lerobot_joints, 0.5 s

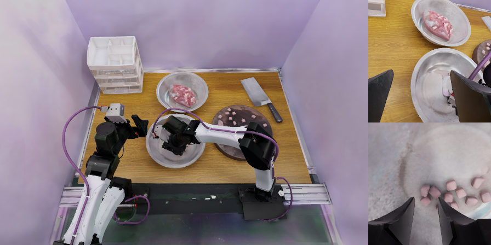R joints 60 112 80 -32 -7 -15, 204 80 57, 10 44 -89, 97 -23 0, 34. L joints -11 30 36 -19 4 -17, 250 236 247, 94 -25 -25, -17 -94 30, 86. Camera -169 45 965, 50 -1 -87, -1 -100 0
{"right_j1.pos": 60.3, "right_j2.pos": 111.8, "right_j3.pos": 79.7, "right_j4.pos": -31.7, "right_j5.pos": -6.7, "right_j6.pos": -14.7, "right_grip.pos": 40, "left_j1.pos": -11.0, "left_j2.pos": 30.2, "left_j3.pos": 35.8, "left_j4.pos": -19.4, "left_j5.pos": 4.2, "left_j6.pos": -17.1, "left_grip.pos": 100}

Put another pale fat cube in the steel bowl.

{"right_j1.pos": 57.4, "right_j2.pos": 106.4, "right_j3.pos": 78.8, "right_j4.pos": -36.8, "right_j5.pos": -5.4, "right_j6.pos": -11.4, "right_grip.pos": 39, "left_j1.pos": -11.0, "left_j2.pos": 30.2, "left_j3.pos": 35.8, "left_j4.pos": -19.4, "left_j5.pos": 4.2, "left_j6.pos": -17.1, "left_grip.pos": 100}
